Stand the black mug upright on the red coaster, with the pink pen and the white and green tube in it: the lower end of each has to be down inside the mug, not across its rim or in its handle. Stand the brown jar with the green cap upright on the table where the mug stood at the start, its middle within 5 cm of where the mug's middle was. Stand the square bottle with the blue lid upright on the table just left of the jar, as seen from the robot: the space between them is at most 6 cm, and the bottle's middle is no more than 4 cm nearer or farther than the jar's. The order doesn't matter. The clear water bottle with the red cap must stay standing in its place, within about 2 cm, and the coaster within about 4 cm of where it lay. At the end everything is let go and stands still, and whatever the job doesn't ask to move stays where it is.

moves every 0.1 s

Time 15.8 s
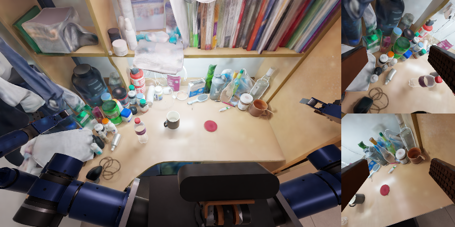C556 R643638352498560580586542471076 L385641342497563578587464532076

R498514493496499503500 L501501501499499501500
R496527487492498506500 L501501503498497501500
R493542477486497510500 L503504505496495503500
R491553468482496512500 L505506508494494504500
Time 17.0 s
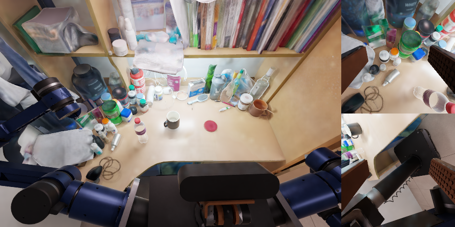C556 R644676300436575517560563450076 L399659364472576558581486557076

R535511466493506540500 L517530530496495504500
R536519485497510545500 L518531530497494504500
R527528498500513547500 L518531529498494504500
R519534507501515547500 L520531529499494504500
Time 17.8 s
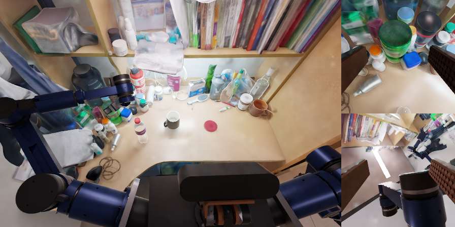C556 R658701296427452549432556453076 L415687389453574548568496573076

R476530526498519546500 L519534525503492504500
R471527531497518546500 L519535523502492504500
R468521536494518543500 L519536521503491504500
R479510525495510526500 L511521511502495503500
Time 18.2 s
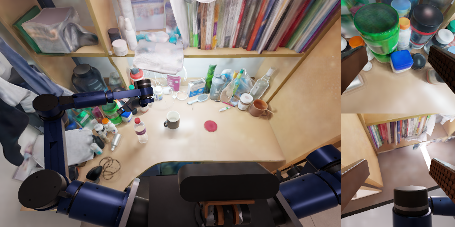C556 R646712308481426565403502474076 L423700398443569544559497581076

R478508529494510529500 L511522511502495503500
R466510543490515539500 L515531515503490504500
R457509551487515543500 L520539511502488504500
R458507552485511540500 L517538503501487504500
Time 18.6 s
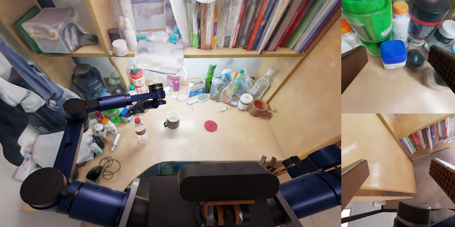C556 R635715324527438573411454495076 L428712402435566539549497587076

R456506553484509538500 L515536496500487504500
R455507552483505535500 L511526495498489501500
R453509552484501532500 L506516496498490499500
R452509550484498528500 L497509501499493499500
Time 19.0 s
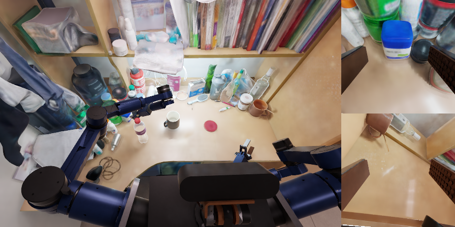C556 R617720345557481580446418519076 L432723400428564525533500594076

R449508549485496526500 L492508503
R447507546486496525492 L492504503
R444505543486495524492 L496500502
R441501541486495523487 L499498502
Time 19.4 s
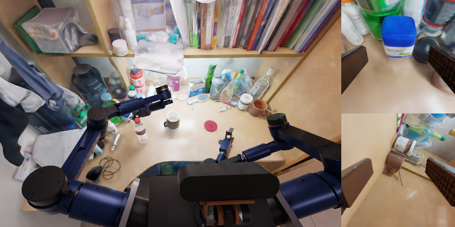C556 R591725366550527582481410540067 L430726400428565523532501595076

R440498539487495522493 L499498502
R439494537487497524490
R440492534486499525493
R438487532485500525489
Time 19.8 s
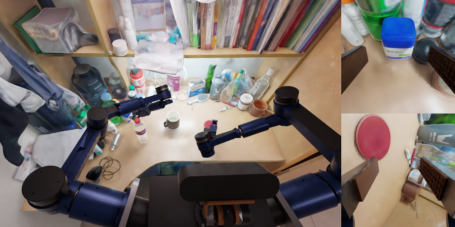C556 R568726378533556576507419558056 L430725401428565523531501595076

R438484530484501526493
R438481528484503529489
R439479527483505530493
R439476525483505531495
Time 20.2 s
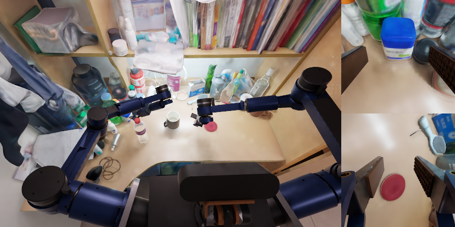C556 R537719389500585553543452577042 L430725401428565523531501595076

R439475524483505533500
R444477516484505531500
R450478510485505529500
R469492511492503517500
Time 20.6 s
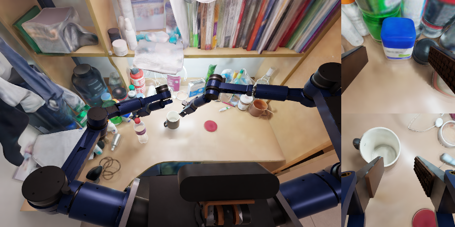C556 R514710395465587535560492580042 L430725401428565523531501595076

R489506517498503506500
R495507508
R499502501
hold
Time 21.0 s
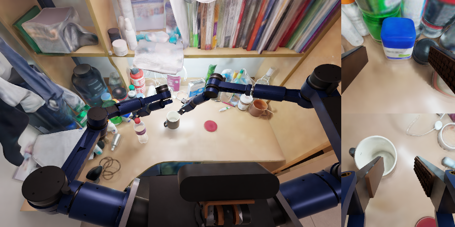C556 R513712398463586534561495579042 L430725401428565523531501595076

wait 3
R495508501 L493504500501502500500
R491517502501500501500 L487509500501504501500
R488527504 L476518504
R486533507 L469525509
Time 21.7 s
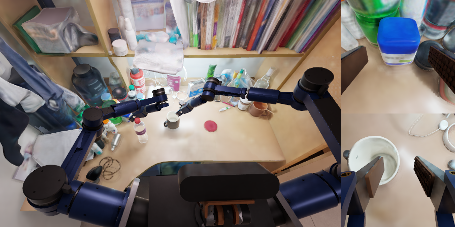C556 R509720400462586535562495579042 L423731403428564527535500594076

R488529506 L472522508
R491522504 L479517506
R495514503 L486512503
R497509501 L491507502
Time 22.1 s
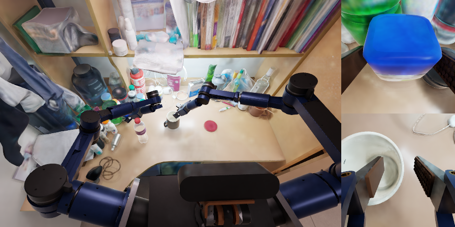C556 R506728402462586535561495579042 L416737405428564527535500594076

R498504500500501500460 L496503501500500500460
R499501500500501500460 L499501500500500500460
R500500500500500500470 L500500500500500500469
R500500500500500500490 L500500500500500500474
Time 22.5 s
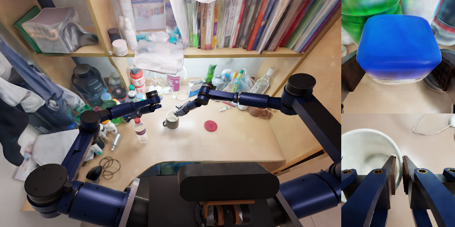C556 R505728402462586535562495579008 L415737405428564527535500594063

R500500500500500500493 L500500500500500500474
R500500500500500500493 L500500500500500500474
R500500500500500500493
R500490500 L503488499
R500480500 L506475498
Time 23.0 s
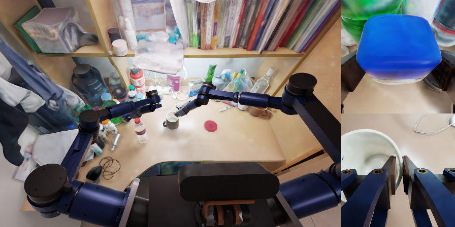C556 R505727401463586535561495579008 L415734405428564527535500594063

R500478501 L506473499
R500481501 L505476499
R500490501 L503487500
R500496501 L501496501
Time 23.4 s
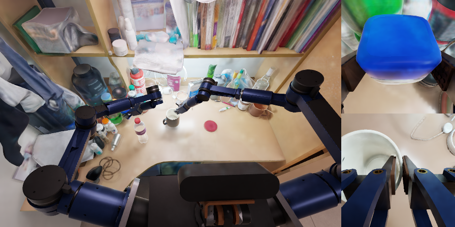C556 R505721402463586535561495579008 L417726405428564527535500594063

hold
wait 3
R508492499499503500493 L506493498
R515484498499506500493 L512486496499502499490
R537486499500515500493 L530489496500506499490
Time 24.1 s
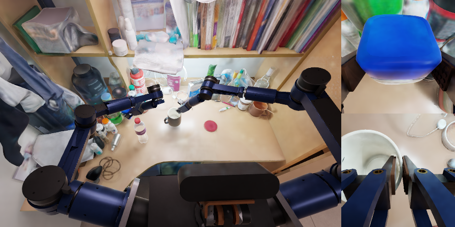C556 R511717401466586537568496573008 L421724403429565528537500593063

R556492498500522500493 L545495496500509500490
R565497496500524499493 L556501495500511500490
R566500493501526499493 L559503496500512500490
R565502490501526500493 L559505494500514500490
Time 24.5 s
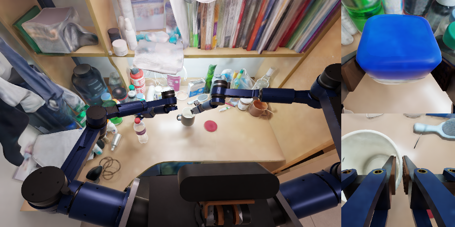C556 R537716398482586547591496542008 L444724401435565539551500586063

R565503488500525500493 L559507492500515500490
R565504487500525499493 L557510489500517500490
R564505486500526499493 L557511486500518500490
R561508484500525500493 L548515487500515500490
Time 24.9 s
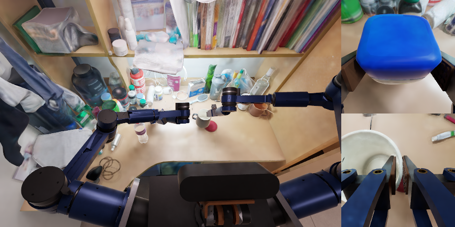C556 R565718392502587550600495504008 L468728397446565554571500571063

R558511484500524500493 L540520487500513500490
R535519490500514500493 L521521492500507500490
R512525496500504500493 L506520497
R503519498 L499513500
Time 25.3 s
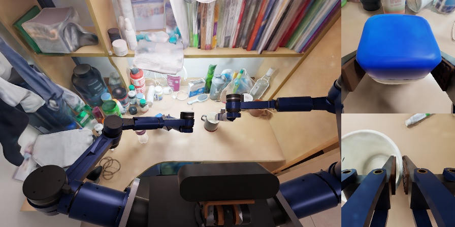C556 R577726388511586549599495487008 L475736394451565558576500564063

R501510499 L500508499
R500504500 L500503500
hold
hold
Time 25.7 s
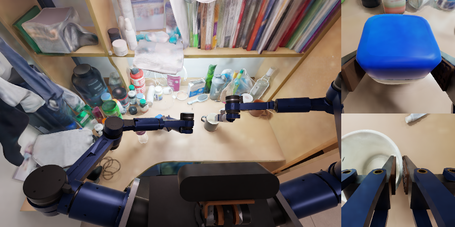C556 R577727388511586549599495487008 L475737394451565558576500564063

hold
R500500500500500500527 L500500500500500500514
R500500500500500500527 L500500500500500500513
R500500500500500500523 L500500500500500500512
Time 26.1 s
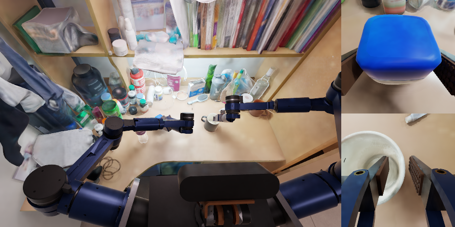C556 R577727388511586549599495487031 L475737394451565558576500564072

R500500500500500500505 L500500500500500500505
hold
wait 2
R500490500 L503492496
R500480500 L506484492
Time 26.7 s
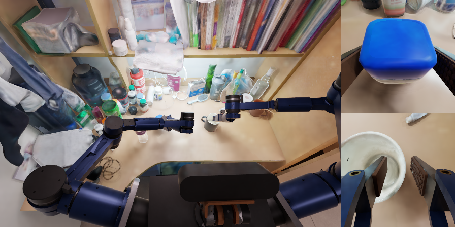C556 R577725388511587549599495487033 L476735394451565558576500564074

R503468509500507502500 L512468487
R505460516500514505500 L517456482
R510479532500527510500 L497462504500502500500
R515501543500538515500 L475473526
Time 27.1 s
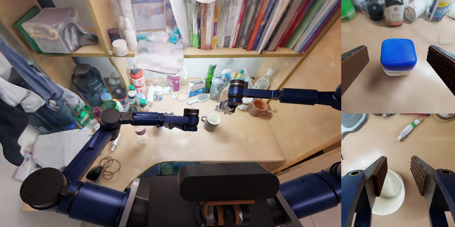C556 R581714398515588545590506457033 L477720392451565559577501563074

R516520542499542515506 L459488538500501500500
R515530539498542514506 L454500541500502500500
R513533532498537513507 L456507537
R512532528498532511500 L461509532500501500500
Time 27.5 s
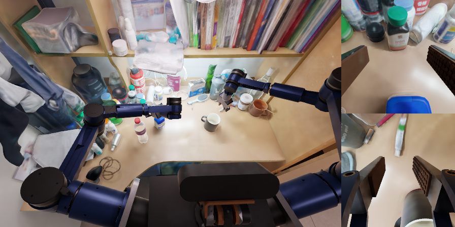C556 R586724412519592534553519417039 L461720406453565560579500562074

R509527518499519506500 L475511522
R505522509500507502500 L485512514
R502511503 L494508506
R500503500 L498502501
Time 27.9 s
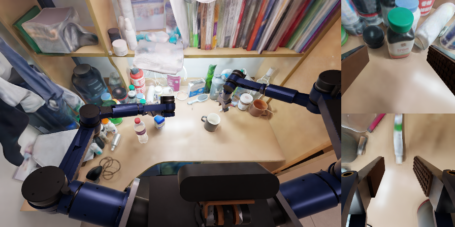C556 R589733417519594529536521409040 L455724413454565560579500561074

hold
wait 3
R503510504500497500493 L496506508
R505520507499494500493 L493512517501501500500
R507525507499496500494 L486520523
